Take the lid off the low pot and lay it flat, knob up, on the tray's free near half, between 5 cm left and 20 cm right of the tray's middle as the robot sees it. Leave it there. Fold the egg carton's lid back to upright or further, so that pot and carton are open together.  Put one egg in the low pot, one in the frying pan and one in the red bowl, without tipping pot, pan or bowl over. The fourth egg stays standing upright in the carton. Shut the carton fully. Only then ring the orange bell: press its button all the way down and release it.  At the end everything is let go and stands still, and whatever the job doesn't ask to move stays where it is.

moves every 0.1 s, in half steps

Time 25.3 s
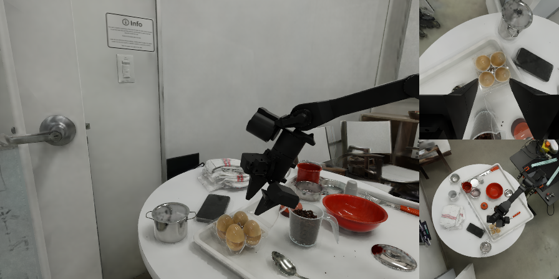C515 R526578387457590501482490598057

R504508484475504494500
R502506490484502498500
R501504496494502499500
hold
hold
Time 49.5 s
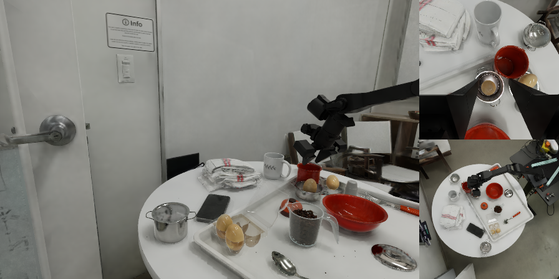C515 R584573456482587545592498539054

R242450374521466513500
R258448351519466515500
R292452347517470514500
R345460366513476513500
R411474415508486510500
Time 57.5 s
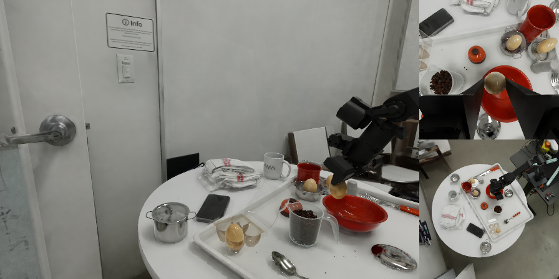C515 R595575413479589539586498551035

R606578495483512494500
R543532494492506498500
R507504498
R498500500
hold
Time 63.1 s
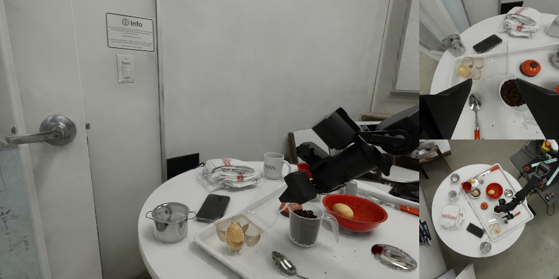C515 R549571387452570552579509561080

R486522509
R482514506
R481508504
R480494497
R480486491
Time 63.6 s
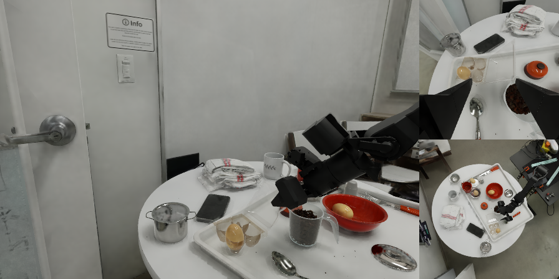C515 R545573388452570552579509561080

R480480489
R480480489
R480482489
R476484488
R476486488
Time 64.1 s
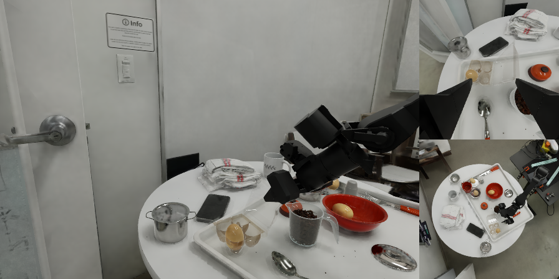C515 R540569385452570552579509561080

R476488488
R476488488
R477490486
R475492486
R475494486
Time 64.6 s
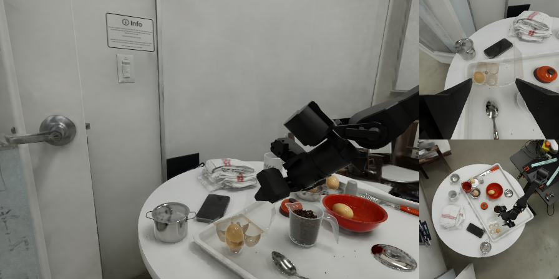C515 R534567382452570552579509561080

R475494486
R475494486
R475498486
R474500488
R473502485
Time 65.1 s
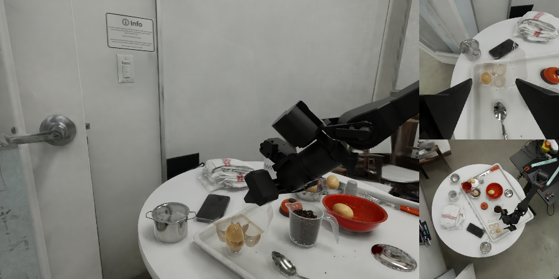C515 R527566378452570552579508561080

R474502488
R475506486500500502500
R475506486
R474508488500498502500
R476508488
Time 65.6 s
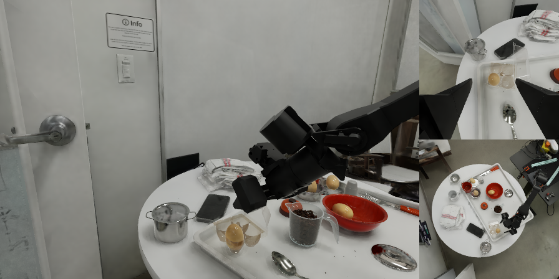C515 R521568375451570552578509562080

R477510486500498500500
R477512486500496500500
R479514487
R479514487
R486510490500498500500
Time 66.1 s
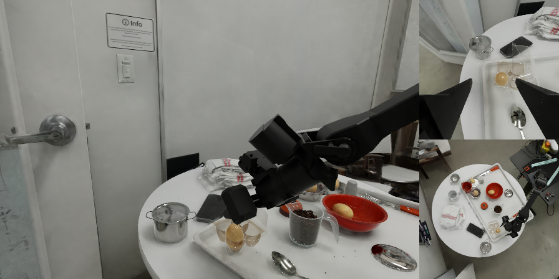C515 R516571372450570551577509563080

R489510493
R487510493
R485512492500498500500
R487510493
R491510496
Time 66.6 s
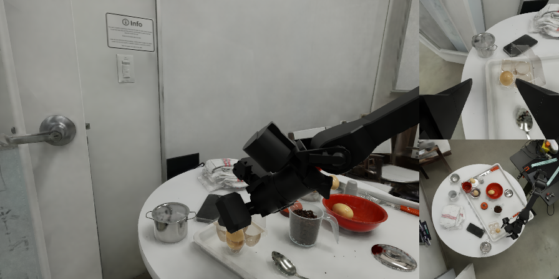C515 R513574370450570550576509564080

R491510494500498500500
R491508496
R493504496
R493492496500498502495
R495484495500498500495
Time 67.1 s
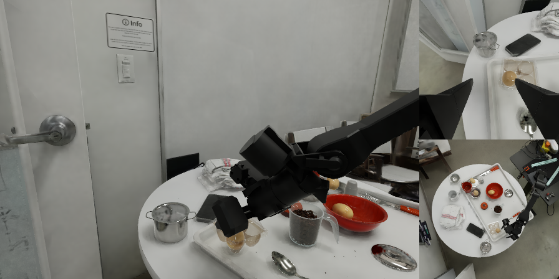C515 R512575369449570550576509565074

R497476497500498500491
R499470498500500500491
R500480500500500500491
R500492500500500500492
R498500500500500500491
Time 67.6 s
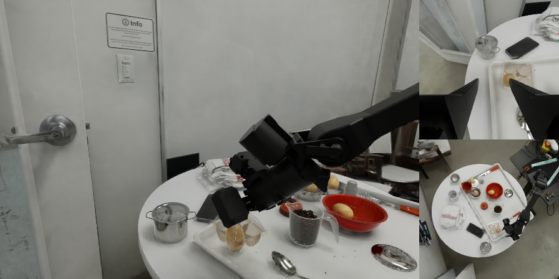C515 R511571369449570550575509565050

R498500500500500500494
R498498500500500500505
hold
hold
hold
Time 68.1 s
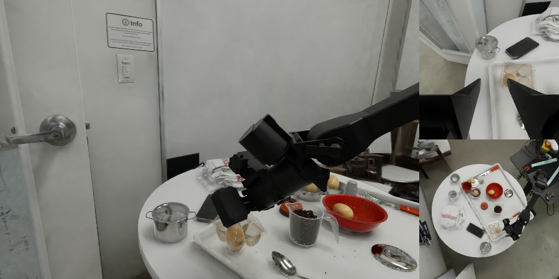C515 R511571369449570550575509565048

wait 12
R510504519500500498500
R537514560498500489500
R575526617495502478500
R616536658491502469500
R650540672488502466500
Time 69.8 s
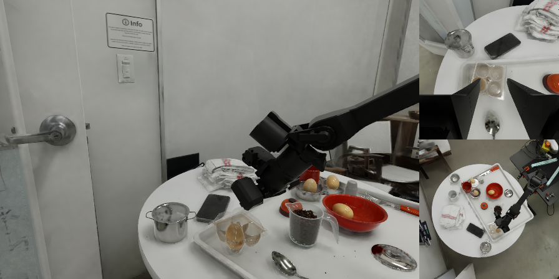C515 R529576393461580546577500564048

R671538662483500469500
R677532637479500476500
R665526608478500482500
R633518573480500489500
R583510541489500495500
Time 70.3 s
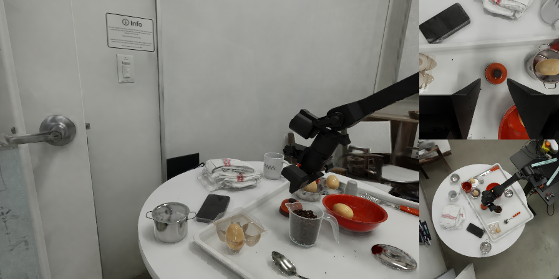C515 R567582422476592532577499563048

R532502514
R504500499
hold
hold
hold
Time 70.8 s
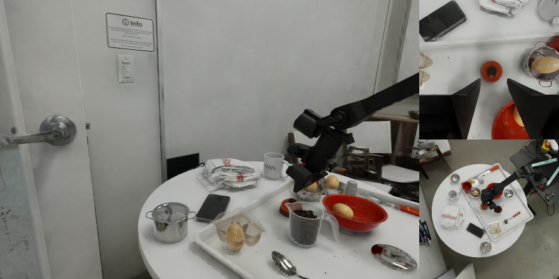C515 R569583422476592531577499563048

hold
R497508505500500498495
R492518508500500500495
R489518510500500500491
R489518510500500500491
R492512506500500500491
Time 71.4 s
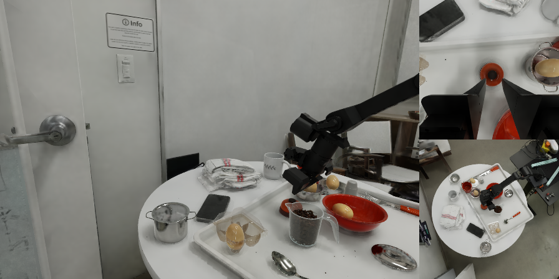C515 R568586424476592530577499564029

R493512504500500500491
R494512507500500500495
R492512506500500500491
R495508505500500500493
R497508503500500500491
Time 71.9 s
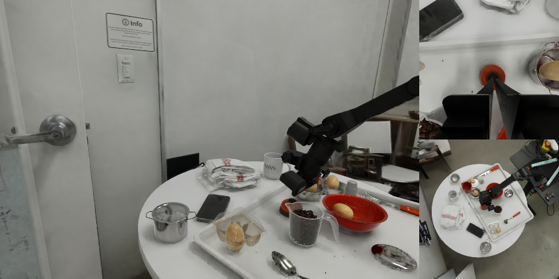C515 R566589425476592530577499564006

R500510502500500500496
R500512502500500500495
R498510501
R498510501
R498510500
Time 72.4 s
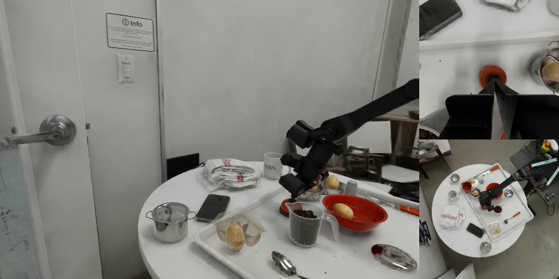C515 R566591425476592530577499564000

R500510500
R500510500
R500510500
R498508500
R500510500
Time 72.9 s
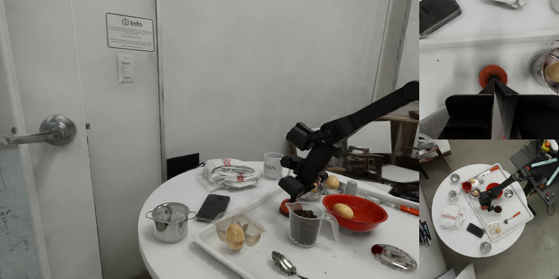C515 R566593426476592531577499564000

R500510500
R500512498
R500514498
R503514497
R503510497
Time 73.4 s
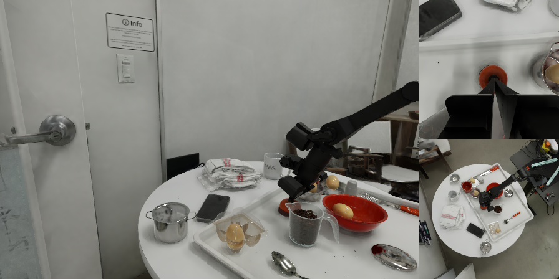C515 R565593426475591532577499564000

R503510497
R501512496
R503510497
R503510497
R503512497
R503510497
R503512495
R503512495
R503512497
R503512497
R503512497
R503510497
R503510495
R503500495499500498505
R503488495499500498505
R505492497498500500505
R500484498500500500510
R500474498500500500510
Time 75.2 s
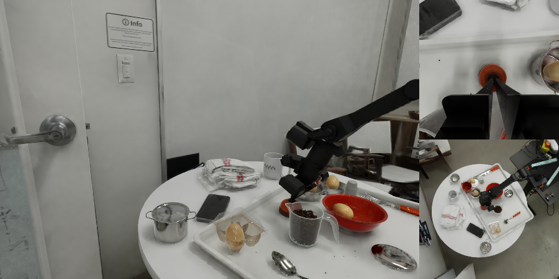C515 R566591425476592530577499564008

R500480498500500500506
R500480498500500500515
R503478497500500500516
R500482498500500500509
R500480498500500500514
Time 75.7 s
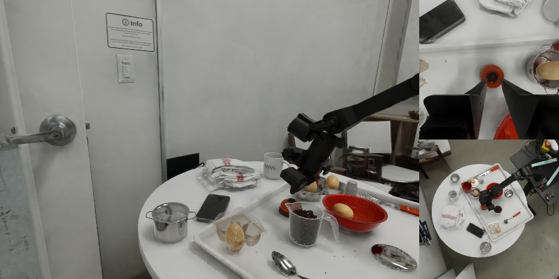C515 R567586425476592530577499564030

R503476497500500500517
R500480498500500500509
R500478498501500502515
R503474497500500500518
R502482499500500500509
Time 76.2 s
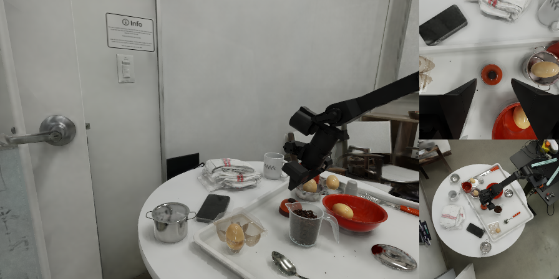C515 R567581424476592530577499564062

R500494500
hold
hold
hold
hold
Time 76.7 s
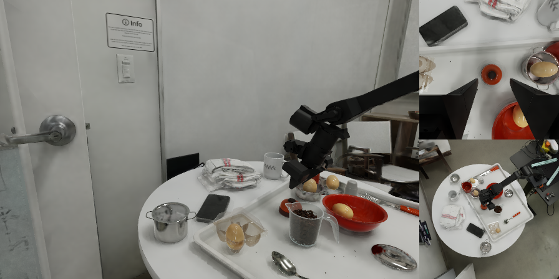C515 R567580424476592530577499564059

hold
hold
hold
hold
hold
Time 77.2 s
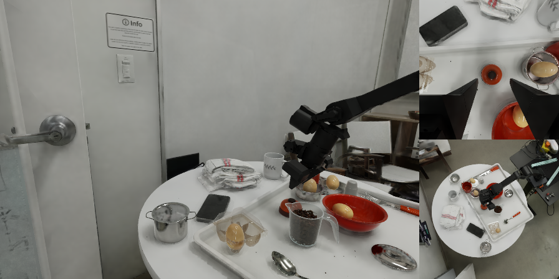C515 R567580424476592530577499564059

hold
hold
hold
hold
hold
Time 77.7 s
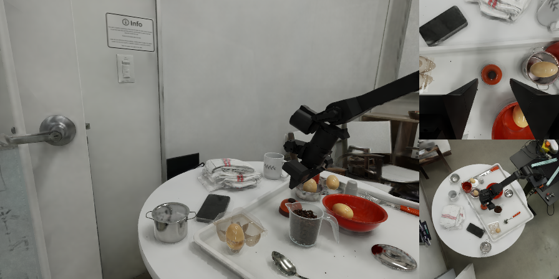C515 R567580424476592530577499564059

done
